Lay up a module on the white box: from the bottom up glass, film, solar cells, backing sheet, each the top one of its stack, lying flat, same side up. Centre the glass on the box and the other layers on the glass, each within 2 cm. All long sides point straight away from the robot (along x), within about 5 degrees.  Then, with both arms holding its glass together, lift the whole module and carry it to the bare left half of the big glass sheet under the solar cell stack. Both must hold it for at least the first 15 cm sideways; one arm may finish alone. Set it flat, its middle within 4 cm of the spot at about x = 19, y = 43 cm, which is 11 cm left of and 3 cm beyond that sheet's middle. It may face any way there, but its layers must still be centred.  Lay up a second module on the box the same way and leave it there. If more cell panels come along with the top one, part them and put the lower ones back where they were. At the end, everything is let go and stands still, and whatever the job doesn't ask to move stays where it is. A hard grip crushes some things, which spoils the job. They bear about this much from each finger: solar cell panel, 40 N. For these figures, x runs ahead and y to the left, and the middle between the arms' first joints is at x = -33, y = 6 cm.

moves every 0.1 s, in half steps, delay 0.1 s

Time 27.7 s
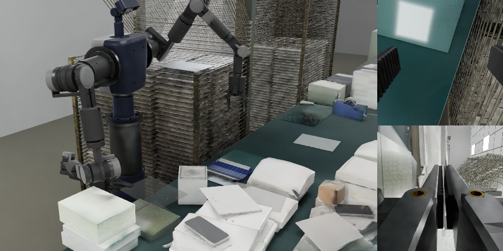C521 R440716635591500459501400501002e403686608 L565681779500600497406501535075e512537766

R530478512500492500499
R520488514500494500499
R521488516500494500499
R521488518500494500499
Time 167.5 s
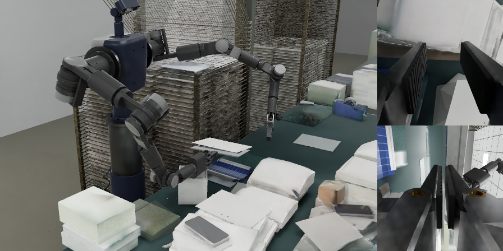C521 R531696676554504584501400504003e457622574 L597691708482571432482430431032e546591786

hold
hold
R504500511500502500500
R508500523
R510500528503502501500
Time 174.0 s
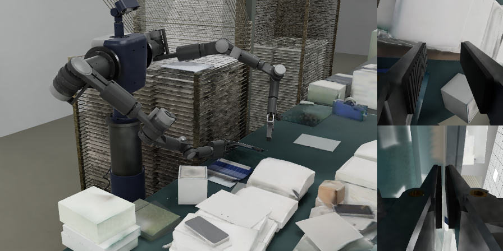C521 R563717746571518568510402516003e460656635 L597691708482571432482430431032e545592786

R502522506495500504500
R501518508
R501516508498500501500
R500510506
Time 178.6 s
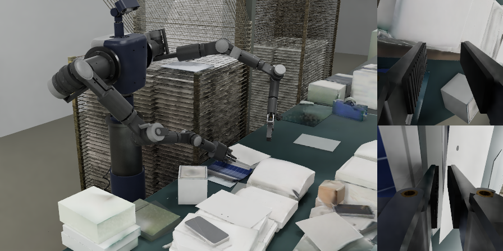C521 R561737747560557556537418544008e450665650 L597691708482571432482430431032e545592786

R477468472491498505500
R462442454
R464438430
R470434426
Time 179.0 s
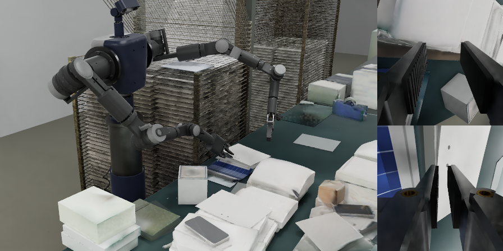C521 R556728742557562554539422549008e451665639 L597691708482571432482430431032e545592786

R479428427e507490399
R483424430e511480404
R483418432
R482416434
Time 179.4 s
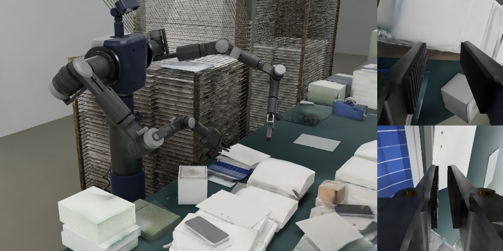C521 R550713728557562554539422549008e451665620 L597691708482571432482430431032e545592786

R492450460
R503484484
R502498495
hold
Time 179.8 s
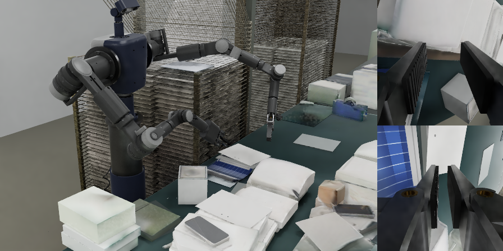C521 R549704721558562553538422549008e452662612 L597691708482571432482430431032e545592786

hold
R500500500e501500502
R497502503e500500500
R494502507501498502500e502498499
R491502510503494501500e502496495
R488500513503492501500e504494492
R485502512503492503500e505492492
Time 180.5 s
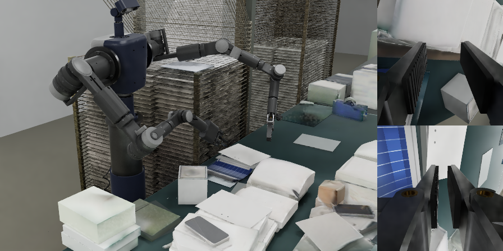C521 R546704724555562556538421549008e452661611 L597691708482571432482430431032e545592786

R482500515504492505500e507490489
R480500516506490504500e508488486
R478500517505488502500e507486485
R476502515506488504500e507486485
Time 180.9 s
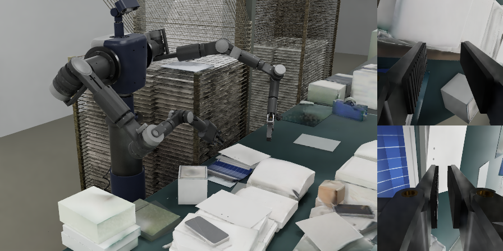C521 R542704728549561562536421549008e453659609 L597691708482571432482430431032e545592786

R473498519508488505500e509484484
R474496516508490505500e510482481
R471494515508488505500e509480479
R471492515510488505500e509478479
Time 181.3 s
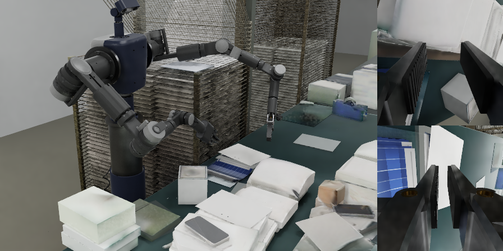C521 R537704731542559569536419547008e455656606 L597691708482571432482430431032e545592786

R474488512511490507500e511476477
R473488508511490507500e511474477
R477484506513492506500e511474477
R478484504513494506500e510472475
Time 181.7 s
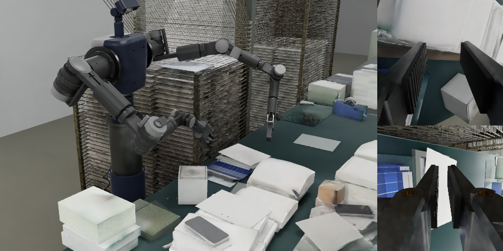C521 R529701735532553578536417542008e457651601 L597691708482571432482430431032e545592786

R483480500513494506500e510470475
R486476497514496508500e510470475
R493472494515500507500e509468473
R498472488515500505500e509466473
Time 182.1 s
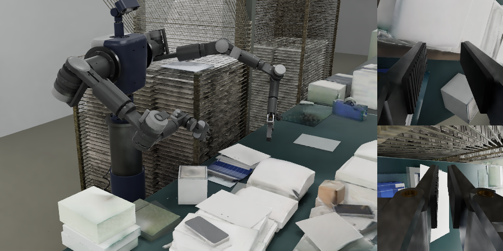C521 R525696736526546585539414534008e459645596 L597691708482571432482430431032e545592786

R505474483514502508500e507464474
R513472478514508508500e507462474
R520470473513510506500e507462472
R525472465513512506500e504460471
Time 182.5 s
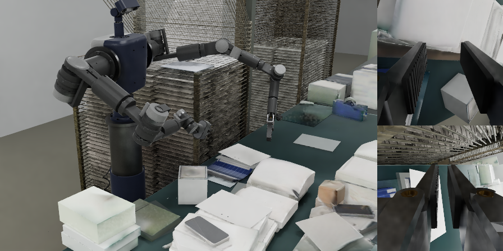C521 R526690733527537589545414522008e461638591 L597691708482571432482430431032e545592786

R534472460513516506500e505458473
R540476453511518507500e503458473
R546478447509520507500e503458473
R554480439507522508500e501456474
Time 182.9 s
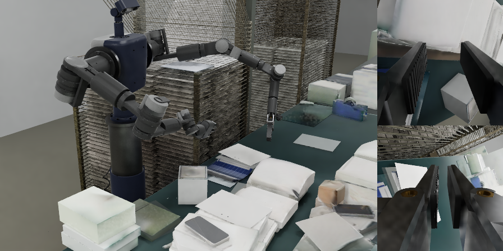C521 R532684727534530589551414510008e461631586 L597691708482571432482430431032e545592786

R558486432505524507500e499456475
R561490422505528507500e498456473
R562494413503530508500e497454474
R565498404499532509500e497452474
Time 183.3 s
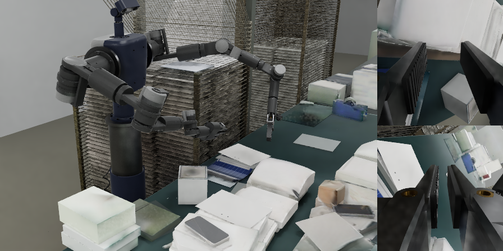C521 R543681713548528583556417496008e461622581 L597691708482571432482430431032e545592786

R562502398497532510500e495450476
R558506391495534510500e494454477
R552512382493534509500e491456476
R548516376493534511500e489456476
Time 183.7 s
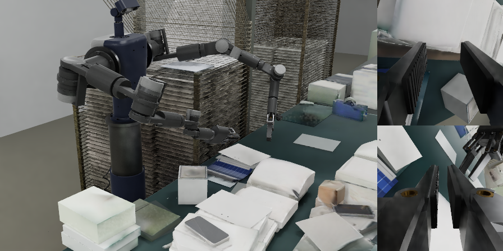C521 R558683690566535566560422481008e460612575 L597691708482571432482430431032e545592786

R540518372492536512500e490454478
R531520369488536515500e488454479
R519522367489534517500e486454480
R509522364489534517500e484456480
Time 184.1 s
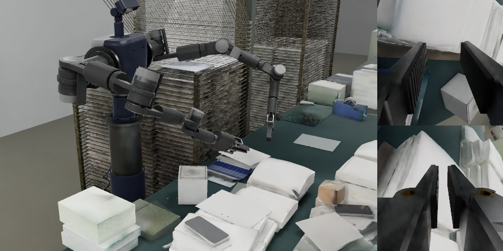C521 R564687667576545547561426472008e458604571 L597691708482571432482430431032e545592786

R499526364487532518500e484456480
R489526367488532519500e483458483
R477524370487530522500e481458484
R467522376489530523500e481458484
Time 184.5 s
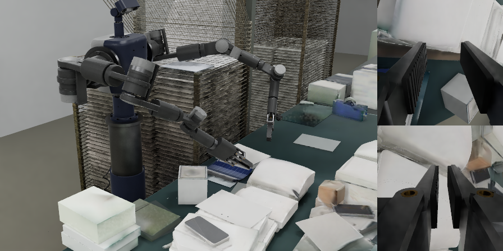C521 R563695635576561521564434461008e454594567 L597691708482571432482430431032e545592786

R460518380491530522500e479460484
R449518391489526523500e479462484
R441516398492524524500e478464487
R434514409495524525500e478464487
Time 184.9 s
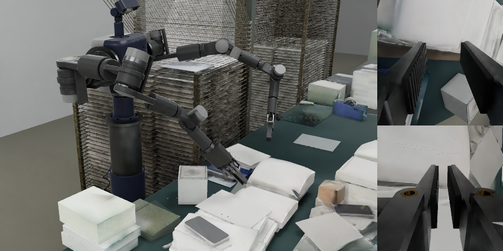C521 R553700611566575501566443452008e451586564 L597691708482571432482430431032e545592786

R431510417495522525500e479466489
R429506428497520527500e479468489
R426504438499520526500e477470489
R426502449500518523500e477470489
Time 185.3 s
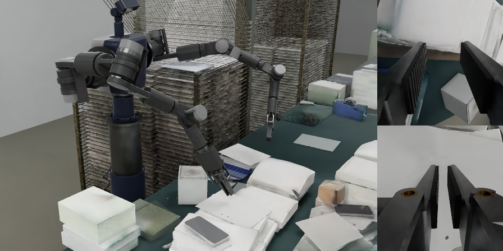C521 R538703596548587490569455443008e446579562 L597691708482571432482430431032e545592786

R425498458502516523500e478472491
R425494466505514524500e478472491
R428494473505514524500e480476492
R433492480505512519500e481478494
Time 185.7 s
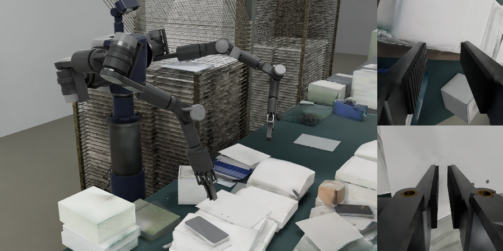C521 R523703589532594488569468435008e442574560 L597691708482571432482430431032e545592786

R438490489507510519500e480478492
R442486492507510519500e483480494
R446486499508508516500e483482495
R451486501507508514500e483484495
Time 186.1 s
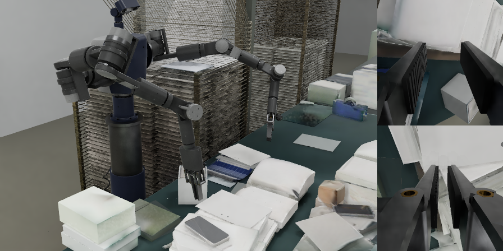C521 R508701586515598491567483428008e438570559 L597691708482571432482430431032e545592786

R456486501507506512500e485486495
R462486506507504512500e486488497
R465486504506506511500e489490498
R472488506507504508500e490490497
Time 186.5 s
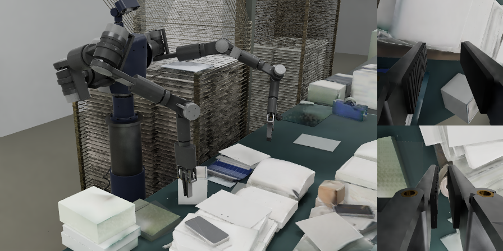C521 R498698587505600496565494425008e436567558 L597691708482571432482430431032e545592786

R478490504505502507500e490492497
R482492504504502505500e495494498
R489494504e496496500
R494496500501502502500e497498499
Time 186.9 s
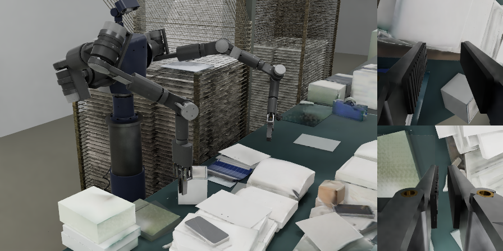C521 R494696588500600499564500423008e434566557 L597691708482571432482430431032e545592786

Re500500500
hold
hold
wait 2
R496512501499500498492
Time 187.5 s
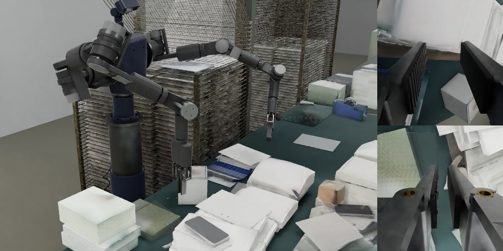C521 R493696588499600499564500423008e434565557 L597691708482571432482430431032e545592786

R494524502497500497492
R493528505
R491528503497500499500
R491530503497500497500
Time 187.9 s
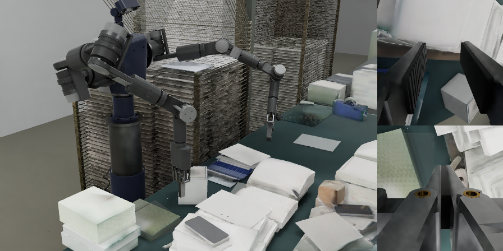C521 R493700588502600498562497422000e434566557 L597691708482571432482430431032e545592786

R491530503
R491528503497500499500
R491528503495500498500
R491528505
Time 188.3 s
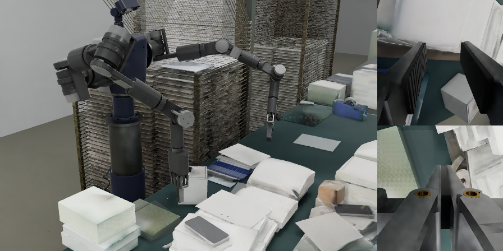C521 R492706588504600495562494422000e436568558 L597691708482571432482430431032e545592786

R491528505497498499500
R492530503497500497500
R491530503495500498500
R489528504
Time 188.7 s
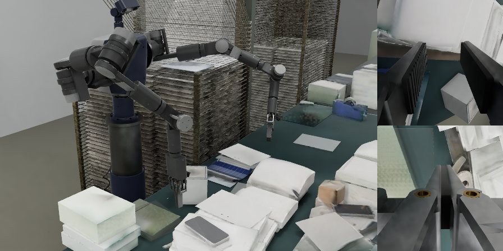C521 R491712589506600492562490422000e439569559 L597691708482571432482430431032e545592786

R491528505497498499500
R492530503497500497500
R491530503
R491528503497498499500
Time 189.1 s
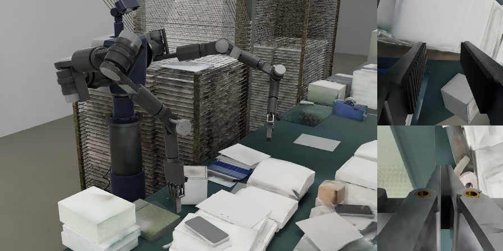C521 R490717589508599490561487422000e442571561 L597691708482571432482430431032e545592786

R491528503495500498500
R491528505
R493526505497498499500
R492524503
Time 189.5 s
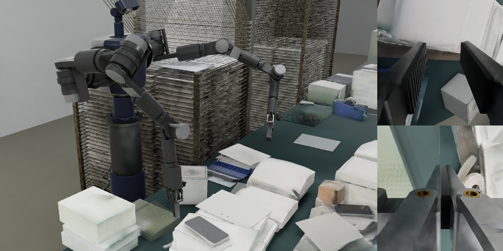C521 R488723590509599487561484422000e446574563 L597691708482571432482430431032e545592786

R492516503497498499500
R499514498
R504514494
R504514492
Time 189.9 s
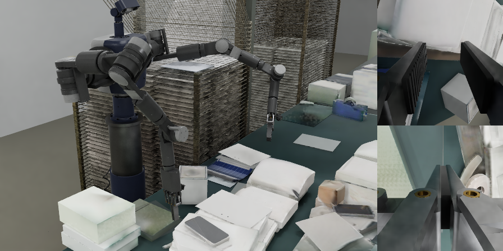C521 R487726590510599486561483423000e448576564 L597691708482571432482430431032e545592786

R504512494
R504510494
R504510494
R502508495
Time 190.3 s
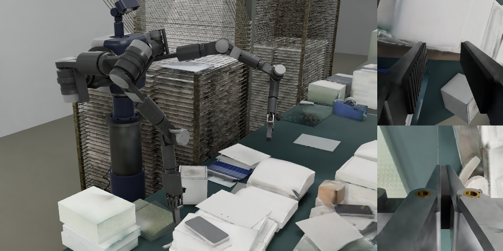C521 R488729588510598486562483423000e449578563 L597691708482571432482430431032e545592786

R503508497
R503508497
R503506497
R502506495
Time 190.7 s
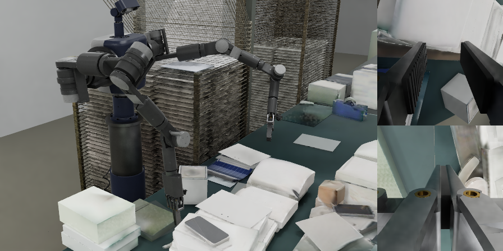C521 R489730588510598486562483423000e449579563 L597691708482571432482430431032e545592786

R502506495
R501506497
R501504497
R501504497
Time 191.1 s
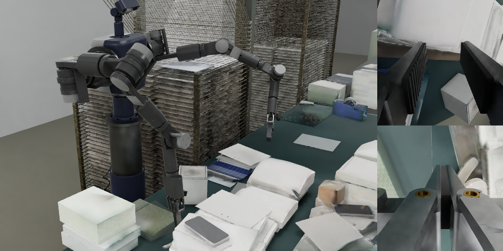C521 R490731587510598486562483423000e449580563 L597691708482571432482430431032e545592786

R501504497
R502504499
R501504497
R501504497
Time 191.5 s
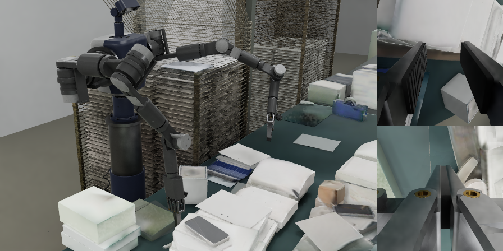C521 R490732586510598486562483423000e449581563 L597691708482571432482430431032e545592786

R501504497
R501504497
R501504497
R502504499
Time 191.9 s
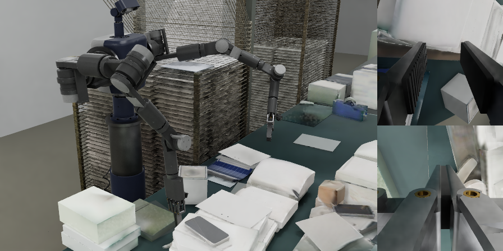C521 R490733586510598486562483423000e449581563 L597691708482571432482430431032e545592786

R502504499
hold
hold
hold
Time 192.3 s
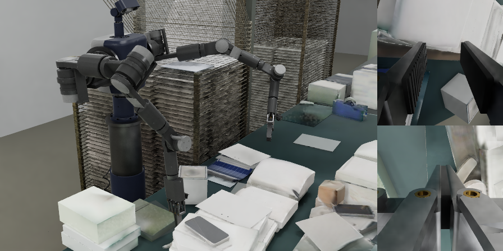C521 R490733586510598486562483423000e450582563 L597691708482571432482430431032e545592786

hold
R500502500
R500504500
R500506500
R499506498
R499506498
R500506500
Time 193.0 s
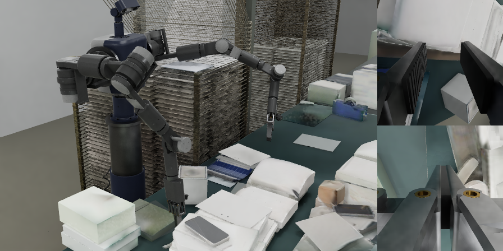C521 R490734585510599486562483423000e450583563 L597691708482571432482430431032e545592786

R500504500
R500504500
R500504500
R500504500
